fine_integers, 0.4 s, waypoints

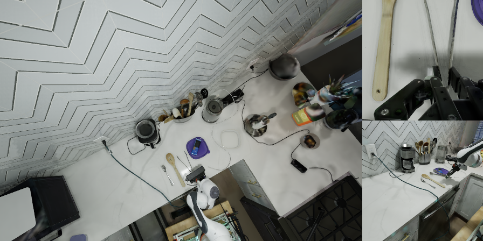R 489 -84 48, 39 17 -90, 18 -98 -11, 21. Camera 580 -12 1516, 23 -9 -97, -37 -93 0
48926,-8415,4751,-29209,-2303,-6172,2083

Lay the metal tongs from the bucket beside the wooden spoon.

50405,-8831,3618,-29323,-2410,-6770,0
